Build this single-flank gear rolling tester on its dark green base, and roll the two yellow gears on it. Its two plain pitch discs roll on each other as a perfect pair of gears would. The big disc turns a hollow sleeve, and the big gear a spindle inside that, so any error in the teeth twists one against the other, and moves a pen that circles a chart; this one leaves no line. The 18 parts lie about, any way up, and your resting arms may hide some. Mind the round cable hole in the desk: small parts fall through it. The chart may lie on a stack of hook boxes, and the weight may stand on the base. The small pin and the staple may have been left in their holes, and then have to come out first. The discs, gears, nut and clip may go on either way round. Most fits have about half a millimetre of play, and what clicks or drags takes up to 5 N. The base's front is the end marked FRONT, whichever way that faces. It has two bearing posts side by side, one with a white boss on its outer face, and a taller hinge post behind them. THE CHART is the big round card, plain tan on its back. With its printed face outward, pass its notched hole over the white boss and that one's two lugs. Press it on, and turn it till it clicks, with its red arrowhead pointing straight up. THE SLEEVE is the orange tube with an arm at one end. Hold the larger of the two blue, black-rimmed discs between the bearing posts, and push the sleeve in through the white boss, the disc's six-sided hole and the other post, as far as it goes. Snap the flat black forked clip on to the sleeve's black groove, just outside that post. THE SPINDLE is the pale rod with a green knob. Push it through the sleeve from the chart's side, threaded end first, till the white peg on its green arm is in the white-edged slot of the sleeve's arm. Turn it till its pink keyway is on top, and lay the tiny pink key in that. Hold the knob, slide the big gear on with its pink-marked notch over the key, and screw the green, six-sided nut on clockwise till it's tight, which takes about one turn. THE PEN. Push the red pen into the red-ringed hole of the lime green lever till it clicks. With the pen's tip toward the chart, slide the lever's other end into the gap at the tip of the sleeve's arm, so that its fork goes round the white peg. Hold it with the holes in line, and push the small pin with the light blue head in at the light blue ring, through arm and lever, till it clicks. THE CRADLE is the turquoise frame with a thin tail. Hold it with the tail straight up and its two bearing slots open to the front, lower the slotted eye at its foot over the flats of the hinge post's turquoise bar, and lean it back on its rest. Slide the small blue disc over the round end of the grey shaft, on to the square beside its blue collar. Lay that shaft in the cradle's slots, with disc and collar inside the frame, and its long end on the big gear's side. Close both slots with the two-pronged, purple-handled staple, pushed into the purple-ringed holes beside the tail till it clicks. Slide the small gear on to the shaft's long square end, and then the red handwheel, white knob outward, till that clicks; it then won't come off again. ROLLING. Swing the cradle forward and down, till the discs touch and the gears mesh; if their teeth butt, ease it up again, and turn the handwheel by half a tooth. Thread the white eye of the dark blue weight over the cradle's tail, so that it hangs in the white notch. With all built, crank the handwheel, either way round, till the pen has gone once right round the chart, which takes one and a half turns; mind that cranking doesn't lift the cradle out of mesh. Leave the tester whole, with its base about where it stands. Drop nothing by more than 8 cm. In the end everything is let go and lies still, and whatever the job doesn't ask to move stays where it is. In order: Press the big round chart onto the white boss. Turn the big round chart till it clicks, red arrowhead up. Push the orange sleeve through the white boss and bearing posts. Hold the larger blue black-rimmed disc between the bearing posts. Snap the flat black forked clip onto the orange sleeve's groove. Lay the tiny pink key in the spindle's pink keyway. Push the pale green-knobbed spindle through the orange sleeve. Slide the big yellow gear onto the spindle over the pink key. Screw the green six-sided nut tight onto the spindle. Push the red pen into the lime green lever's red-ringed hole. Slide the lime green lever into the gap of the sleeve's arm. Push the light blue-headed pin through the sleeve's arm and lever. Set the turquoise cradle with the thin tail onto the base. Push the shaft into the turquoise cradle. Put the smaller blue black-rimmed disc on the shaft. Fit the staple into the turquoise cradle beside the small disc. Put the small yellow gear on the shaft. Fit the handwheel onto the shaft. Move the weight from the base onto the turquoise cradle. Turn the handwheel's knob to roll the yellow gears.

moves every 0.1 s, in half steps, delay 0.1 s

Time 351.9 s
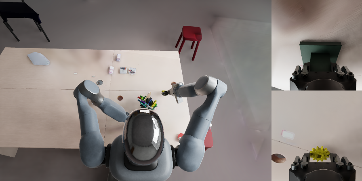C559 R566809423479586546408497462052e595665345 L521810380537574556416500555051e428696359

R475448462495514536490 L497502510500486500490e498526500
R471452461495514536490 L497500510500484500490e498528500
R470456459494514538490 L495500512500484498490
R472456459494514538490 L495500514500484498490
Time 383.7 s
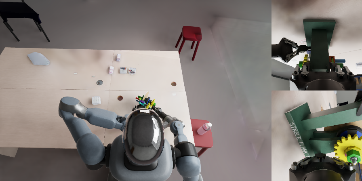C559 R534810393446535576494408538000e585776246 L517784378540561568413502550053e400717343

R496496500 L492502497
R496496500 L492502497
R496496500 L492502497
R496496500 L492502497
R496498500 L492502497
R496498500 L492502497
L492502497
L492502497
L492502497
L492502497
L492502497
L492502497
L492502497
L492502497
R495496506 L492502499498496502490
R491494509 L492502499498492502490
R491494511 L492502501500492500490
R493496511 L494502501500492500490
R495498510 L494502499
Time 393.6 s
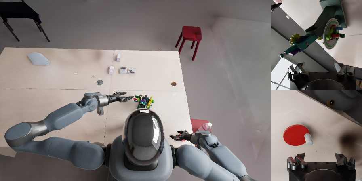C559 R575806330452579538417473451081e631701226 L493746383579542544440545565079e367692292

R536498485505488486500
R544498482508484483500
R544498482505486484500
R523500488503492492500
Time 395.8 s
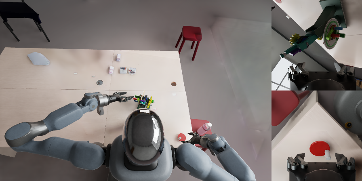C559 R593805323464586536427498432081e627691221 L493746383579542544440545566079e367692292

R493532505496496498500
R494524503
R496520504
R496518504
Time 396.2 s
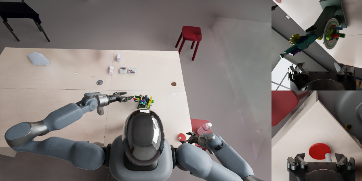C559 R591811325464587534428498430081e632693227 L493746383579542544440545566079e367692292

R498512504498500500500
R496512502e512498521
R496512504e512498521
R496514500
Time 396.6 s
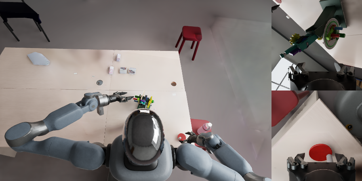C559 R591813326465587534428498430081e634693231 L493746383579542544440545566079e367692292

R498512500
R498506500498500500460
R500502500500500500460
R500500500500500500460
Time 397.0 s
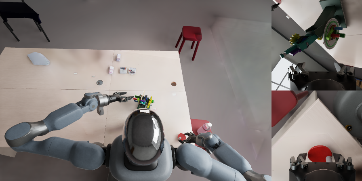C559 R590815326464587533428497430068e635693233 L493746383579542544440545566079e367692292

R500500500500500500460
R500500500500500500460
R500500500500500500460
hold
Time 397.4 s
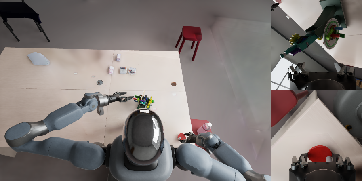C559 R590815326464587533429497430064e634693232 L493746383579542544440545566079e367692292

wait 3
R500470500
R498438500498502500490
R484434501489512507490
R468444497483522512490
R466454497481524514490
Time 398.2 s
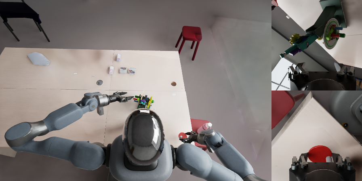C559 R589806325464588530424490436064e632692227 L493746383579542544440545566079e367692292

R466458497481524514490
R470462499479524514490e507492513
R470462499479524514490e510486519
R470466495479522512490
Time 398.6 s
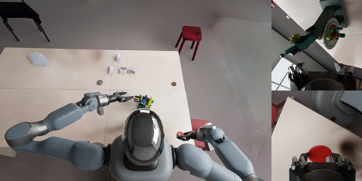C559 R582797324459588523415472455064e632692228 L493746383579542544440545566079e367692292

R470466497479524512490
R470470495477522512490e519420558
R472472493477522512490
R472474495477524512490
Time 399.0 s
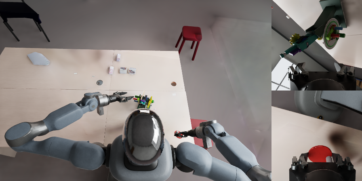C559 R577791324454587518412459475064e635683235 L493746383579542544440545566079e367692292

R472474499477524512490e506446549
R472474501477522512490e505450551
R472476503477522514490
R473476506477524514490
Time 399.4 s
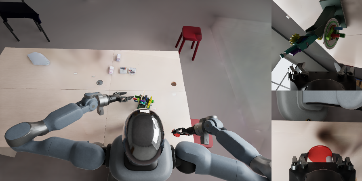C559 R570784325447584512415447502064e636671245 L493746383579542544440545566079e367692292

R477476508477526512490
R477478510477524512490
R475478512477524512490
R477480514477524512490
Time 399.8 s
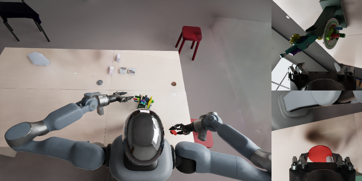C559 R564778327441580508424441528064e637668251 L493746383579542544440545566079e367692292

R474480518479524514490
R476480520479526514490e503490530
R476482522479526512490e503490528
R478484520477524512490
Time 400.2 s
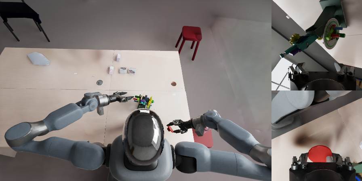C559 R558773330434575507438440552064e638667256 L493746383579542544440545566080e367692292

R476482522477524514490
R477484528479526512490
R477484528479526512490
R475484528477524514490
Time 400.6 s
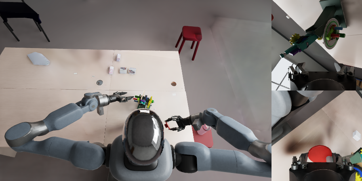C559 R553769336428569508456446572064e639668260 L493746383579542544440545566080e367692292

R477486530477524514490e513536511
R477488534479526514490e513540509
R475486536479526514490
R477486536479526514490
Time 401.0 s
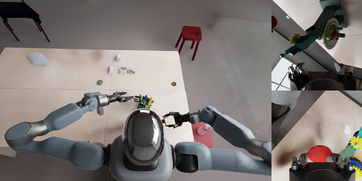C559 R548766342423563511477456587064e641675263 L493746383579542544440545566080e367692292

R476486540479526514490
R476490538477524514490
R474488540479524514490
R476488542479526514490
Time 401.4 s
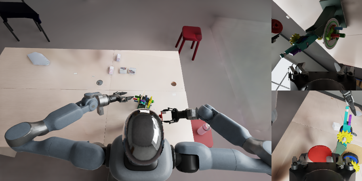C559 R543764350419557516498471596064e643682266 L493746383579542544440545566080e367692292

R476488542479526514490
R478490540481524512490
R481492534483518510490
R485492529487514509490
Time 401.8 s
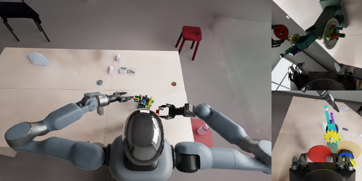C559 R539762358418553522518487597064e644690269 L493746383579542544440545566080e367692292

R492492519493508505490
R493494515496508504490
R492494517493510505490
R491494515493508505490
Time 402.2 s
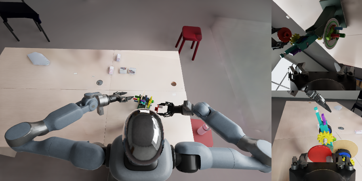C559 R537761362418551525525493597064e644694270 L493746383579542544440545566080e367692292

R491494513494506503490
R493494515494508503490
R493494515495508506490
R493496511496506504490
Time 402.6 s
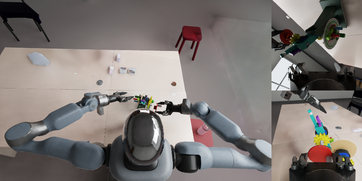C559 R535760364418550527531500595064e645697271 L493746383579542544440545566080e367692292

R497498508
R499496506
R500498504
hold
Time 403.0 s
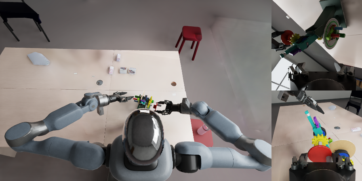C559 R535760365418549528533501594064e645698272 L493746383579542544440545566080e367692292

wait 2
R494496503504502504490
R489496507505502507490
R492500501
R490502499502500504490
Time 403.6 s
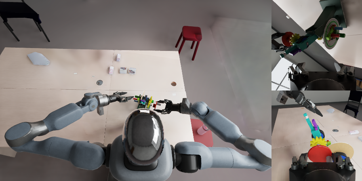C559 R534759367417546530534500594064e645699272 L493746383579542544440545566080e367692292

R490500501504500504490
R490504499
R490502501
R492502499
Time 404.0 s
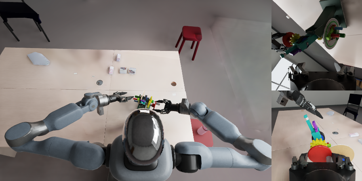C559 R532759368416544531534499594064e644701272 L493746383579542544440545566080e367692292

R490500499
R494500499
R496500498
hold
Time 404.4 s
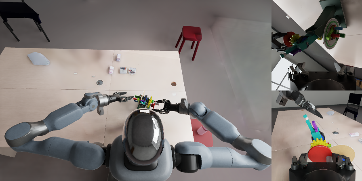C559 R531759368416544531534499594064e644702273 L493746383579542544440545566080e367692292

hold
R494500499
R492500501500498498490
R490498501498498496490
R492496501
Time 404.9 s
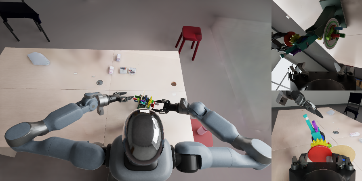C559 R530759368416545530534500594064e644704274 L493746383579542544440545566080e367692292

R490498501500498498490
R490498501
R490498503500498496490
R490498503
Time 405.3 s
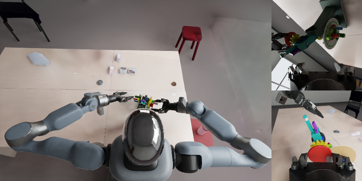C559 R529759369417547530533500594064e644706275 L493746383579542544440545566080e367692292

R494496501
hold
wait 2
R503494510
R508490521502500498490
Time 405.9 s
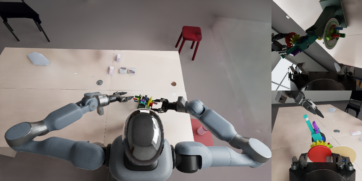C559 R528759369417548529533499594064e644708276 L493746383579542544440545566080e367692292

R511490531
R513492535
R513498537504502500490
R513500535
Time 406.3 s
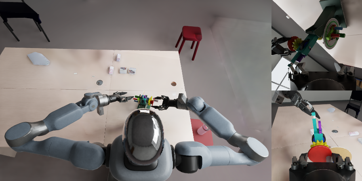C559 R530758374418549529532498595064e643712278 L493746383579542544440545566080e367692292

R511504531
R511508531502500498490
R511512531
R511514529502500500490
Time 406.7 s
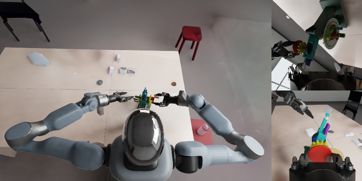C559 R532758381418548531533495594064e642716281 L493746383579542544440545566080e367692292

R511516529
R510520527502502500490
R508522523e497506514
R508524521502500498490e497506514
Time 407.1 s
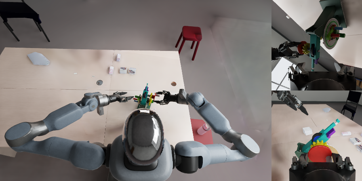C559 R534762386418548532533493594064e641720284 L493746383579542544440545566080e367692292

R508526521
R504526516502500500490
R505530513
R503528510502500500490
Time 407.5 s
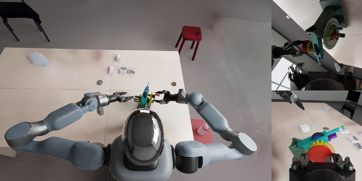C559 R535766390419548533533491594064e640722287 L493746383579542544440545566080e367692292

R503520506
R502516504
R502516504
R500514502
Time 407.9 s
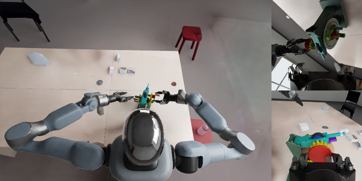C559 R536770392419548533533490594064e639724287 L493746383579542544440545566080e367692292

R500512500
R500510500
R500512500
R500512500
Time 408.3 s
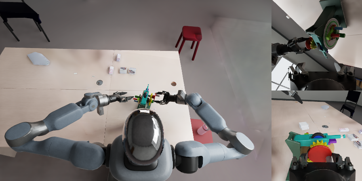C559 R536772392419548533533490594064e639725288 L493746383579542544440545566080e367692292

R500512500
R500512500
R500508500
R500504498
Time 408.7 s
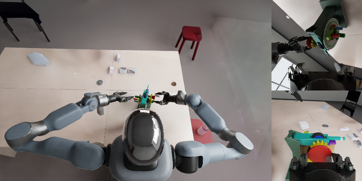C559 R536774392419548533533490594064e638726288 L493746383579542544440545566080e367692292

hold
hold
R502502500502500500514
R502502500502500500509
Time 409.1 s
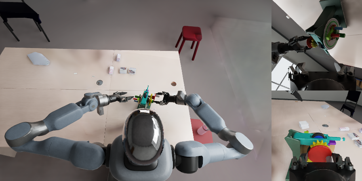C559 R536775392419548533533490594064e639725288 L493746383579542544440545566080e367692292

R521490490500500500507
R544478482
R563484490500500498477
R568498500498500500477
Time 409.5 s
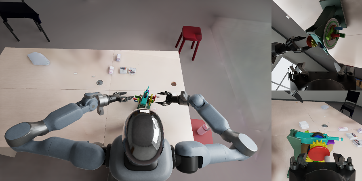C559 R541772390419548534533490594069e640721285 L493746383579542544440545566080e367692292

R548506504498500500483
R545520518498502498495
R546532526
R551536533
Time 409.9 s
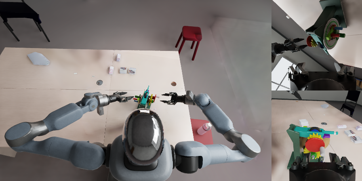C559 R550773391419548532532491594049e641719283 L493746383579542544440545566080e367692292

R543546532496500500500
R539554534
R535552533496500500500e487520533
R514558527e487518533
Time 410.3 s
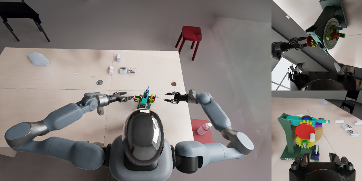C559 R559783398419549531532493595049e638726289 L493746383579542544440545566080e367692292

R490562525496502500500
R480560516
R469550509496500500500
R459544506
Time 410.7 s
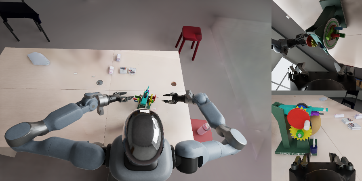C559 R557794402419550530532495595049e635731295 L493746383579542544440545566080e367692292

R452540502496498500500
R472526499
R480520500
R480518502
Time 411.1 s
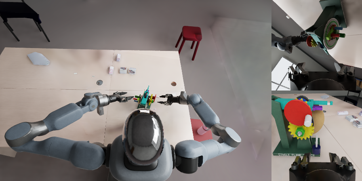C559 R549801402418550528531497595049e632735298 L493746383579542544440545566080e367692292

R472518497
R476518496
R480514496
R484512497e497498510
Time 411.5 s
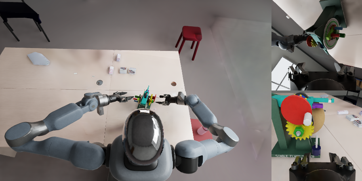C559 R545803403419550529532497595049e630737299 L493746383579542544440545566080e367692292

R486512497498500500500e499498508
R486508499
R488504501
R488506499
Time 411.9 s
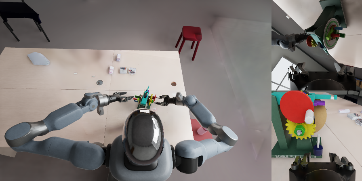C559 R542806403419551529532498595049e630737300 L493746383579542544440545566080e367692292

R492504497
R496504498
hold
hold
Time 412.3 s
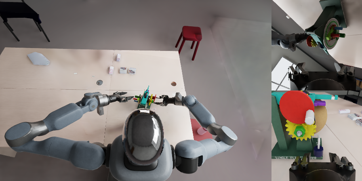C559 R541806403419551529532498595049e629738300 L493746383579542544440545566080e367692292

R498502498
R498502498
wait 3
R486510503498494502500
R473518506496492502500
R475518510498492502500
R485512509
R489510509
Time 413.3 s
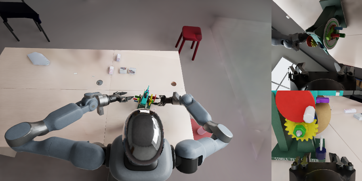C559 R536809403417550523527500596049e626741305 L493746383579542544440545566080e367692292

R489508505498498500500
R491506505
R493506505
R494508503
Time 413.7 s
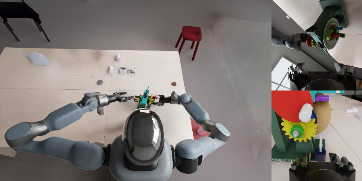C559 R534810404416550522526500597049e624742307 L493746383579542544440545566080e367692292

R492508503
R496506504
R498502504500500500460
R502500502500500500460
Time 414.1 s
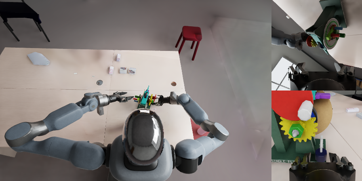C559 R532812404416550522525501597044e623743308 L493746383579542544440545566080e367692292

R502500502500500500462
R502500500500500500472
R502500500500500500472
R502500500500500500472
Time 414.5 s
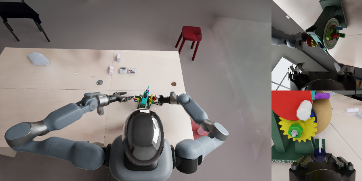C559 R532812405416550522526501597030e622743308 L493746383579542544440545566080e367692292

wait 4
R501478512
R502454524
R495432554502496502490
R489424577502494502490
R482420583
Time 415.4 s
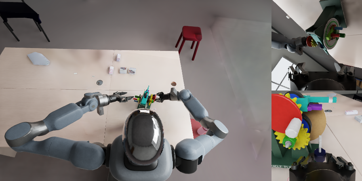C559 R532804410416551519523502597030e621741313 L493746383579542544440545566080e367692292

R483422571502498502490
R480424540502494502490
R478424522e499468528
R485452509e505476513
